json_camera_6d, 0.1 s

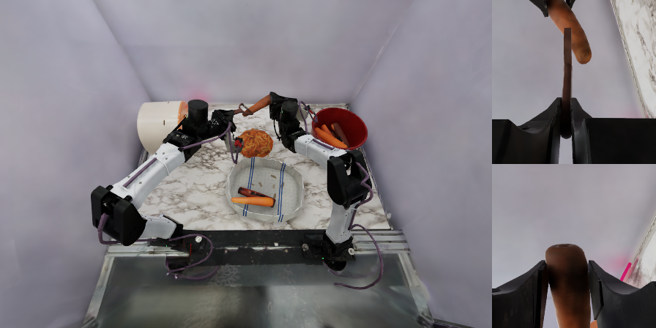R 117 -281 843, 0 -82 57, 0 57 82, 41. L -52 -184 733, 72 -36 59, -28 63 73, 10. Camera 853, 0 -49 -87
{"right": {"position": [0.117, -0.281, 0.843], "rotation": [1.000, -0.002, -0.003, 0.003, 0.573, 0.820], "gripper": 0.041}, "left": {"position": [-0.052, -0.184, 0.733], "rotation": [0.632, 0.689, -0.355, -0.279, 0.629, 0.725], "gripper": 0.010}}

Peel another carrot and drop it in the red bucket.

{"right": {"position": [0.117, -0.279, 0.846], "rotation": [1.000, -0.001, -0.013, 0.011, 0.583, 0.812], "gripper": 0.000}, "left": {"position": [-0.083, -0.154, 0.732], "rotation": [0.638, 0.669, -0.381, -0.274, 0.660, 0.700], "gripper": 0.000}}
